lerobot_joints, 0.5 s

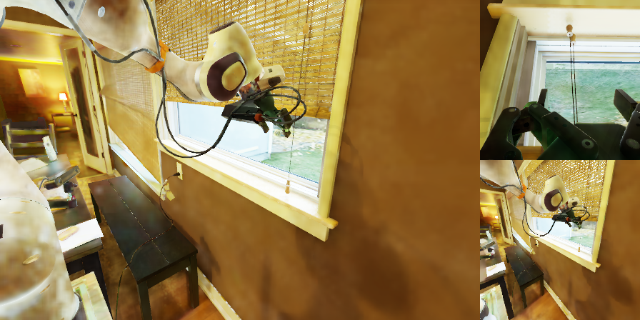R joints 1 -13 -4 -129 -3 155 3, 627 -43 254, 64 -4 -77, 6 100 0, 80. Camera 57 -457 384, 67 68 -30, 72 -69 2
{"j1.pos": 0.6, "j2.pos": -13.3, "j3.pos": -4.3, "j4.pos": -128.6, "j5.pos": -3.4, "j6.pos": 154.9, "j7.pos": 2.7, "grip.pos": 96}

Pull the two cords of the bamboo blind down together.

{"j1.pos": 0.7, "j2.pos": -16.0, "j3.pos": -4.4, "j4.pos": -130.1, "j5.pos": -3.3, "j6.pos": 153.7, "j7.pos": 2.7, "grip.pos": 100}
